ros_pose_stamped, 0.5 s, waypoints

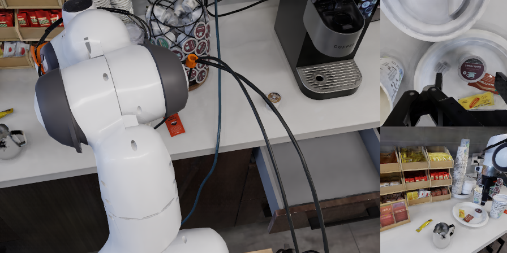R 571 113 111, -3 -1 -100, -65 76 1, 69. Camera -212 -27 1107, 55 -8 -83, -14 -99 0
pose: {position: {x: 0.5708, y: 0.1128, z: 0.1111}, orientation: {x: 0.344, y: -0.939, z: -0.001, w: 0.016}}
gripper: {position: 0.0691}

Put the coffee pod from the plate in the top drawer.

pose: {position: {x: 0.5649, y: 0.1304, z: 0.0970}, orientation: {x: 0.339, y: -0.941, z: 0.000, w: 0.002}}
gripper: {position: 0.0683}
